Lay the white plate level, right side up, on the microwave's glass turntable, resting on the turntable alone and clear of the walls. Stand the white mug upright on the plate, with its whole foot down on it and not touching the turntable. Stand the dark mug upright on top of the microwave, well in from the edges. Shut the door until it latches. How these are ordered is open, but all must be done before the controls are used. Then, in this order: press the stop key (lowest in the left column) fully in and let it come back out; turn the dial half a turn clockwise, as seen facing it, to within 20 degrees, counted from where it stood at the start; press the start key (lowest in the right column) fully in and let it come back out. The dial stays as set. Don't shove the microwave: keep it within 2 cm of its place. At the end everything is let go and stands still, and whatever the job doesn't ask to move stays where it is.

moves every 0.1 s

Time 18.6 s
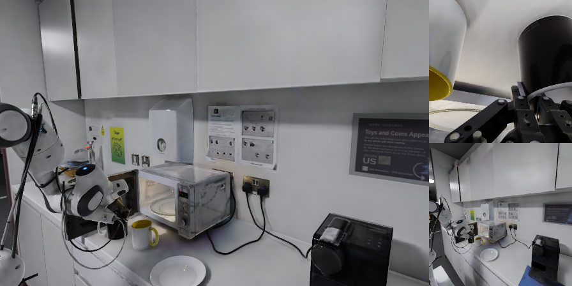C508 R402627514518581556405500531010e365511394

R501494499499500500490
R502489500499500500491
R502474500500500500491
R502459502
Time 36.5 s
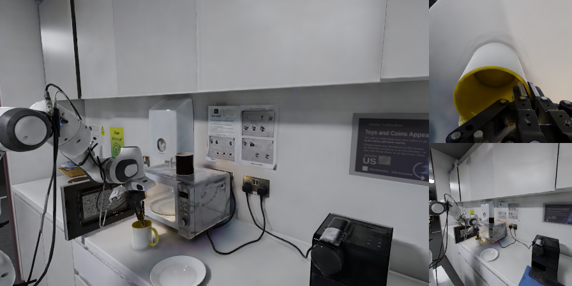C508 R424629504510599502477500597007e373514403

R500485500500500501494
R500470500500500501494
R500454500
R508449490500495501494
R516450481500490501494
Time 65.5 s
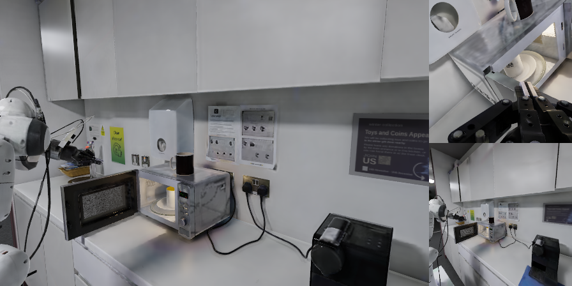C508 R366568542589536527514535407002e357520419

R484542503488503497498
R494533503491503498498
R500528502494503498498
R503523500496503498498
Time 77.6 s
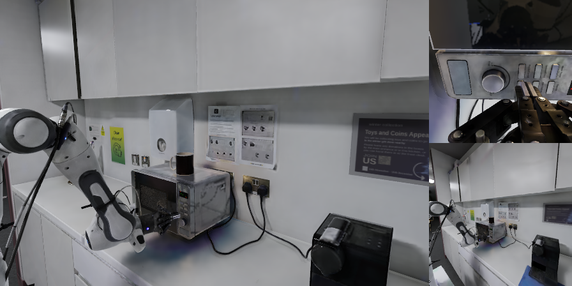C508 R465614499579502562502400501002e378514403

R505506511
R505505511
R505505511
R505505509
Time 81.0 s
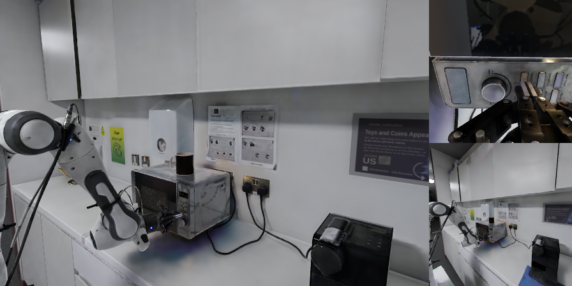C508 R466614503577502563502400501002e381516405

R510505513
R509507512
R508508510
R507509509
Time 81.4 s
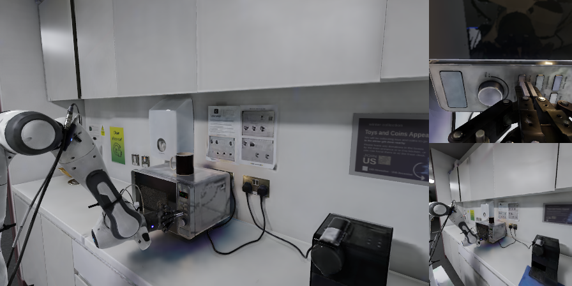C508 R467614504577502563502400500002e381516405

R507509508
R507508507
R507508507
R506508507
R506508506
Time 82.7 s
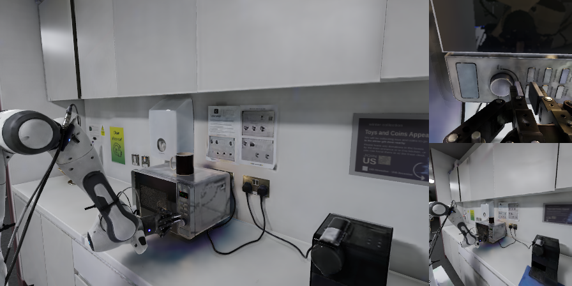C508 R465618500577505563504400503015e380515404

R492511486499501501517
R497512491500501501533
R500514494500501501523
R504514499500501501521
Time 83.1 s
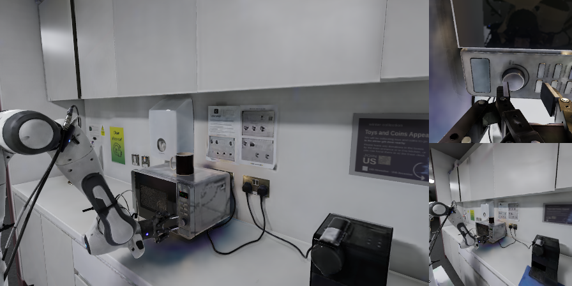C508 R463621498577508563506400505046e381516404

R507512503500501500511
R510508506501500500506
R511504509
R511502509
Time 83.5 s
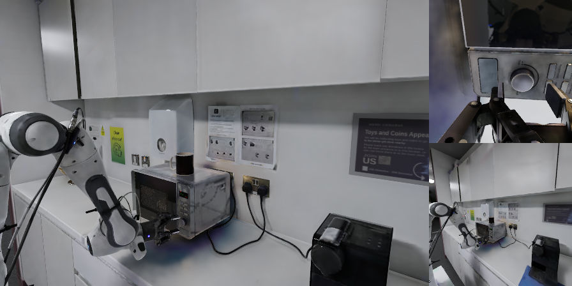C508 R465624499577509563507400505055e383517406

R510501510
R509501510
R508501509
R506502507
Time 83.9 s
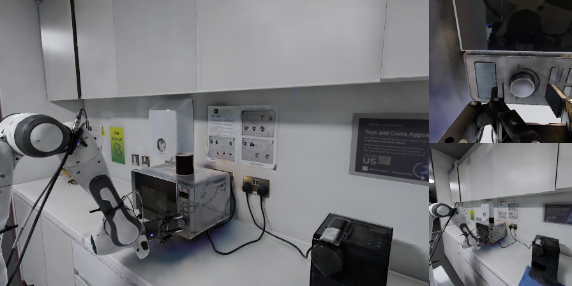C508 R467623501578508563506400504055e384518408

R504502505
R502502503
R502502502
R501501502
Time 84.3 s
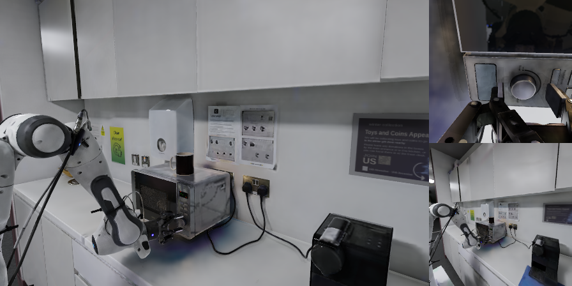C508 R468624502578508563506400504055e385518408

R501501501
hold
hold
hold
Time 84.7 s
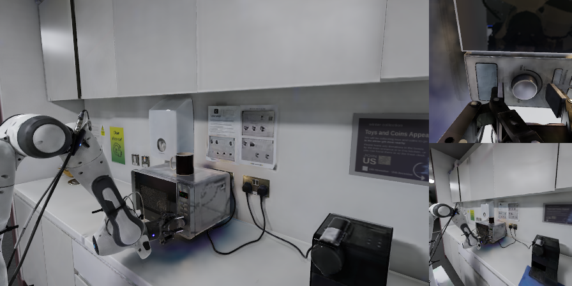C508 R468624502577508563506400505055e385518409

hold
hold
R499500501500500500460
R499500501500500500460
R499500501500500500460
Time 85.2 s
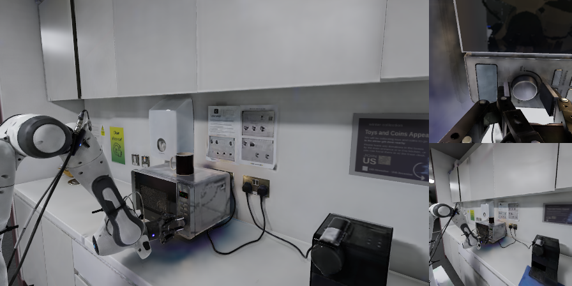C508 R468624502577508563506400505036e385518409

R500500501500500500460
R501500501500501500470
R502500502500501500471
R502500502509501507471
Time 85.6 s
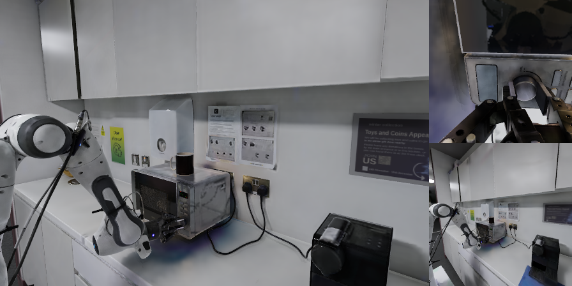C508 R468624502577508563507400504029e385518409

R502500502518502515471
R502500502534504527490
R502500502545505537490
R502500502553506543490
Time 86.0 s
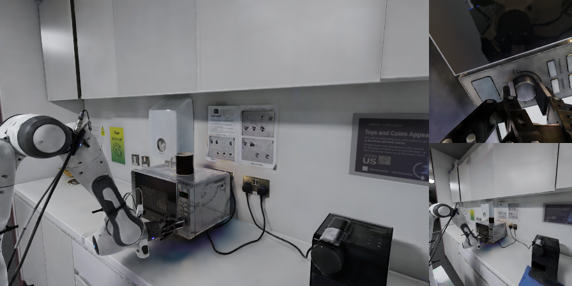C508 R468624502577508563533410471029e385518409

R502500502557506546490
R502500502559506547490
R502500502560506548490
R502500502560507548490
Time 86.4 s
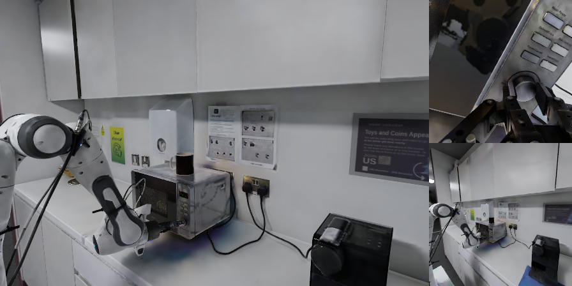C508 R468624502577508563561464430030e386518408

R502500502560507549490
R501500502561507549490
R501500502561507549490
R501500502561507549490
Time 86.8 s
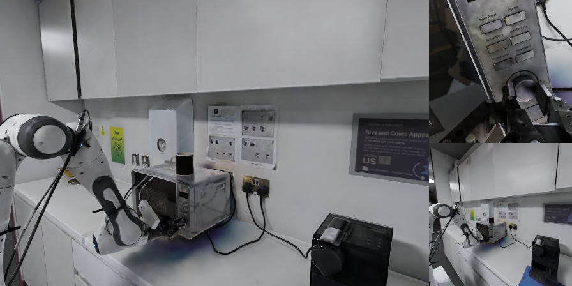C508 R468624502577508563555541427030e386518407

R501500502561507549490
R501500502560507548490
R501500502560506548490
R501500502552506541490
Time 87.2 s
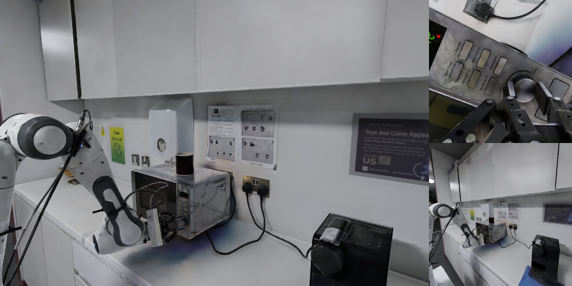C508 R468624502577508563517593467030e387518407

R501500502544505535490e501501502
R501500502528503522490e500501503
R501500502516502512490
R501500502508501506490
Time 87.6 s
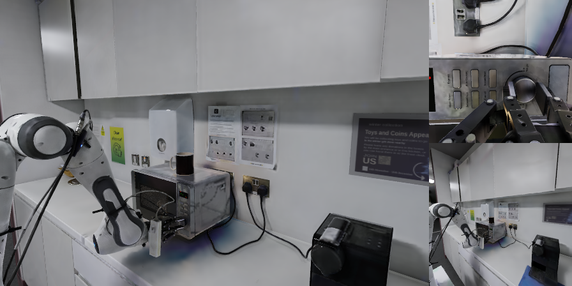C508 R468624502577508563494600495030e387518407

R501500502504501503490
R501500502
R501500502
R501500502
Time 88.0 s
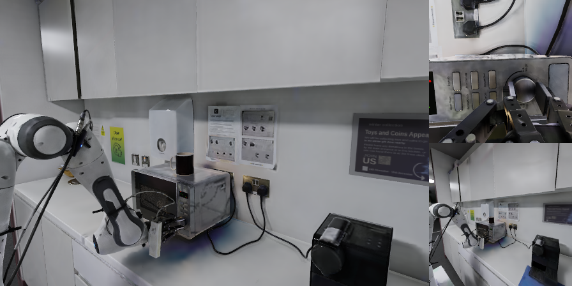C508 R468624502577508563492600498029e387518407

R501500502
R501500501500501500514
R500500501500501500505
R500500501500501500515
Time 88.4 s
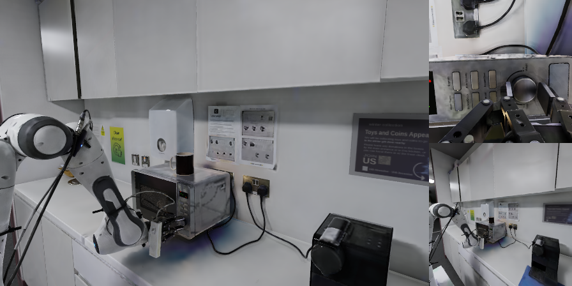C508 R468624502577508563492600498035e387518407

R499500500500501500509
R495500493499501499510
R491500487
R486499479498501498500
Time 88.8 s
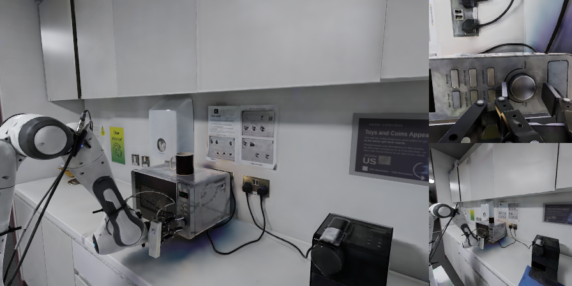C508 R467625503577508563491600497045e387518407

R482496473497501497500
R486486473498502497493
R491475476499503496493
R498469479500503495474
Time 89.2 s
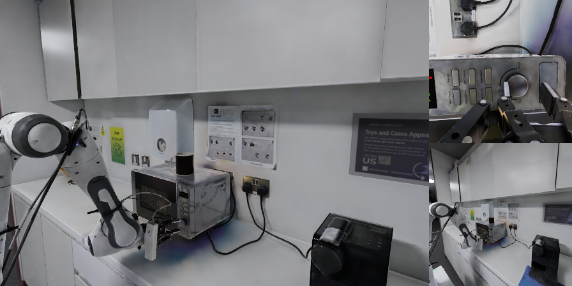C508 R465624499577509563492600496039e384517405

R502468481501503494479
R506472483501503494464
R509476484501503494473
R508483489501502496481
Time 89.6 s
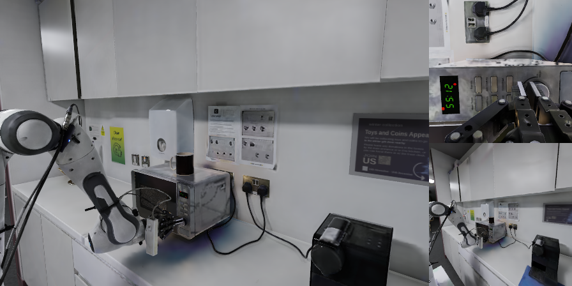C508 R468618497579505561495600498005e381515402

R507488493500501496492
R506491497500501497500
R507493500500501497500
R507495502500500497500
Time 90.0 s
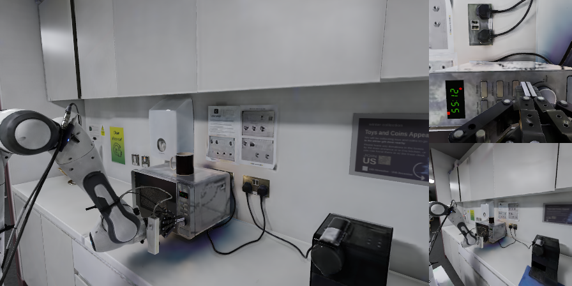C508 R469616497579504561496600499001e381515402

R508497503
R507499501
R505500500
R504500498
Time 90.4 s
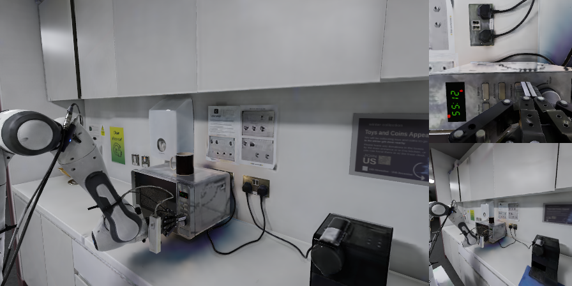C508 R471615498579503561496600500001e382515403

R503500498498500498500
R502499498498500497500
R502499497498500497500
R502499498498500497500
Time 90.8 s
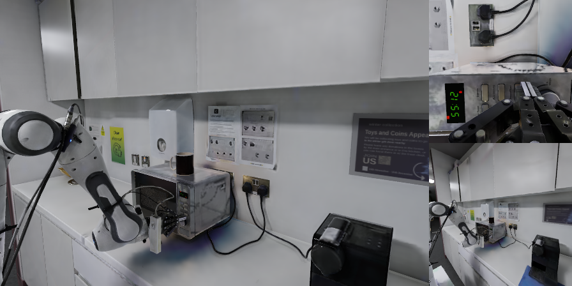C508 R471616498580503561496600500001e382515403

R501499498
hold
R498499501
R497499501
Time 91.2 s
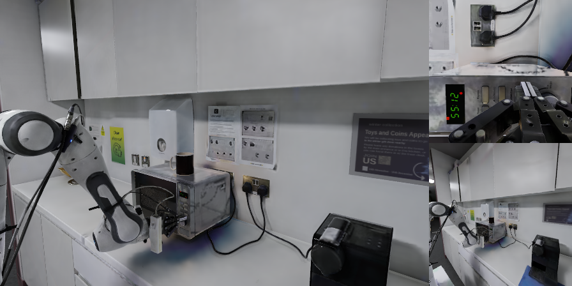C508 R472615498580502561498600498001e383515403

R498500500
hold
R500500498
R500500498
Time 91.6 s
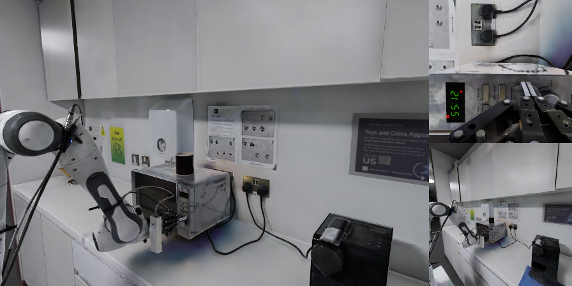C508 R472615498579502561499600498001e383516403

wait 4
R501500501
R502500503
R504500505
R505500507
R507500509
R508500511
R509501512
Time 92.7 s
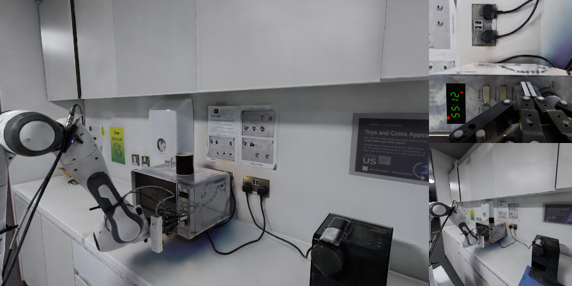C508 R472615498580501561499600499001e383516403

R510502512
R508503510
R507503508
R506502507
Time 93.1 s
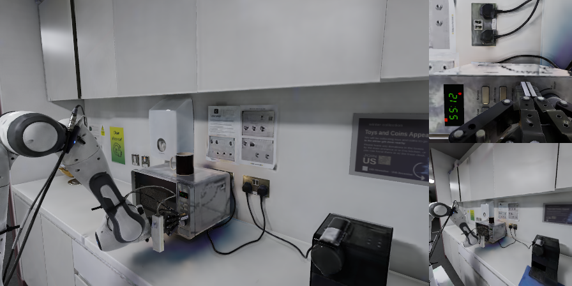C508 R473615500580501561499600499001e384516404

R506501507
R506501507
R506501507
R506501507
R506501507
R508501509
R509501511
R510501511
R510501512
R501500501
R492499491
R485496482500500501514
R477493473500500501513
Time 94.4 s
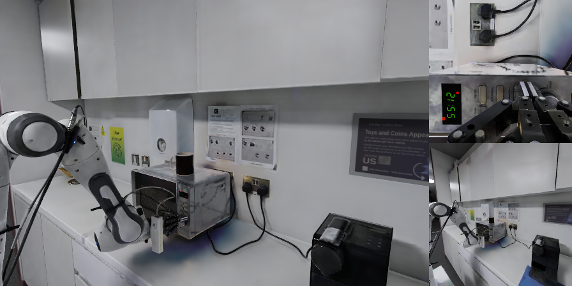C508 R472616498580502561499600498008e383516403

R475487470501500501529
R475482470502500501519
R477480471503500501536
R478480472503501501527
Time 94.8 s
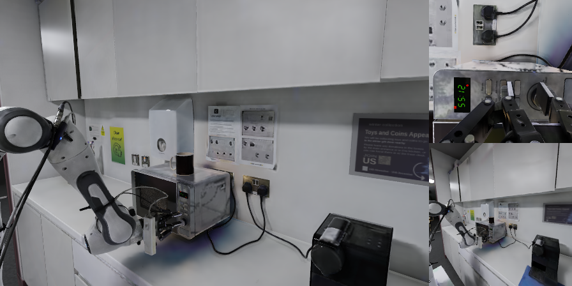C508 R467614492579502561500600497038e377513399

R480483474503501502536
R481485476503501502526
R483487479503501503517
R487490483502501503507
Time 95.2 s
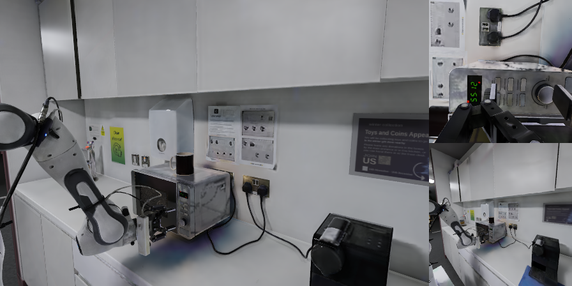C508 R463611488579501561501600497069e372512395

R488492486502501503519
R489493487502501504519
R489494487502501504516
R489493487502501504506
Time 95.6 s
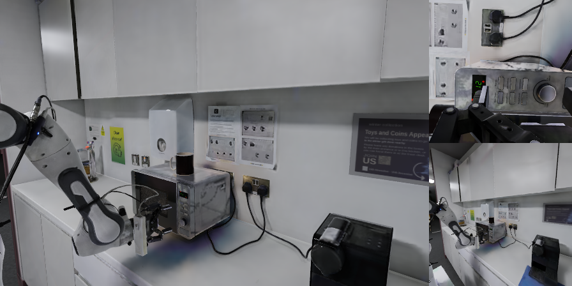C508 R461610485579501561502600497088e369511393

R488493487502501504500
R489494489502501504500
R491495491503501504500
R492496493503501504500
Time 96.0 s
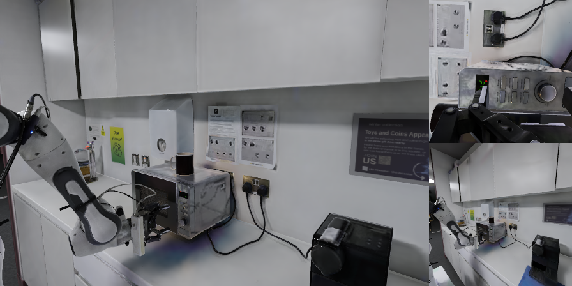C508 R460608483579501561502600497088e366510391

R494497495503501504500
R494498495502500504500
R494498496502500504500
R495498496502500504500
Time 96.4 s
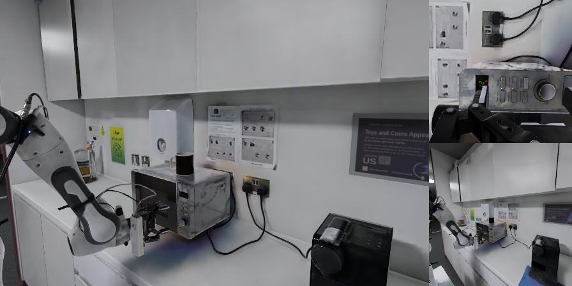C508 R459609483579502561500600498088e365510390

R496497497
R497498498
hold
hold
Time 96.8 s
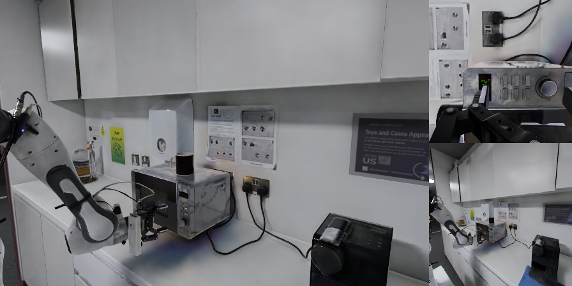C508 R458607482579502561498600499088e363510389

R502502500
R503502500
R502502501
R502502501
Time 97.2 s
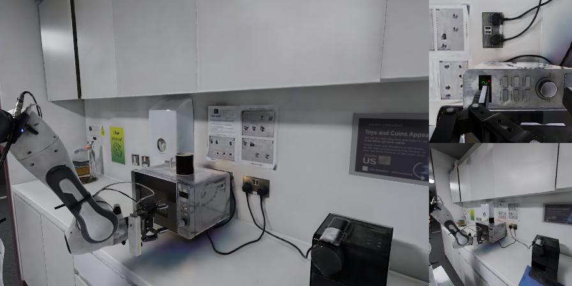C508 R458608482579502561498600499088e363510388

R501502502
R501502502
R501502502
R501502502
R501502502
R501501502
R501500502
R501499502
